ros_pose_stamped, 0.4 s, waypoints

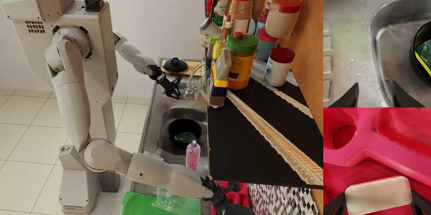R 696 -510 42, 47 20 -86, 40 -92 1, 78. L 479 190 87, 71 -16 -69, -21 -98 1, 40. Base. Head 0 52. Camera 458 -1149 1144, -5 76 -65, 100 6 0
right_pose: {position: {x: 0.6955, y: -0.5098, z: 0.0416}, orientation: {x: -0.943, y: -0.200, z: -0.262, w: 0.049}}
right_gripper: {position: 0.0784}
left_pose: {position: {x: 0.4785, y: 0.1899, z: 0.0872}, orientation: {x: 0.914, y: -0.097, z: 0.391, w: 0.045}}
left_gripper: {position: 0.0403}
base: {forward: 0.0000, left: 0.0000, turn_left: 0.000}
head: {pan: 0.000, tilt: 0.908}

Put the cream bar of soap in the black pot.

right_pose: {position: {x: 0.6678, y: -0.5122, z: 0.1161}, orientation: {x: -0.939, y: -0.194, z: -0.280, w: 0.047}}
right_gripper: {position: 0.0709}
left_pose: {position: {x: 0.4787, y: 0.1902, z: 0.0873}, orientation: {x: 0.914, y: -0.096, z: 0.391, w: 0.045}}
left_gripper: {position: 0.0418}
base: {forward: 0.0000, left: 0.0000, turn_left: 0.002}
